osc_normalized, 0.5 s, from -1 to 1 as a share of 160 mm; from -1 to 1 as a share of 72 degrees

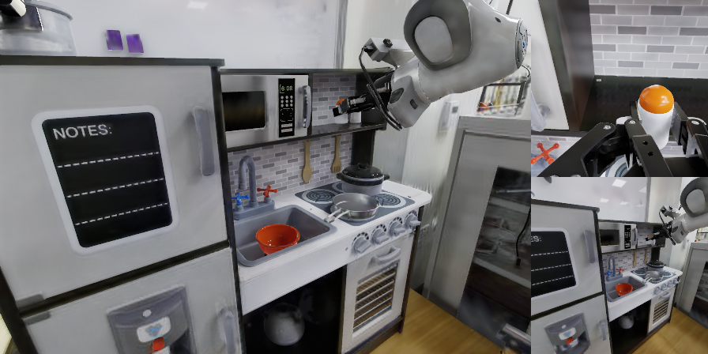R 622 -202 263, 95 0 -32, 0 -100 0, 32. Camera 155 340 325, 80 -51 -32, -55 -83 -4

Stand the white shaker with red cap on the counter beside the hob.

[-0.319, -0.654, -0.267, 0.001, -0.005, -0.081, 0.99]
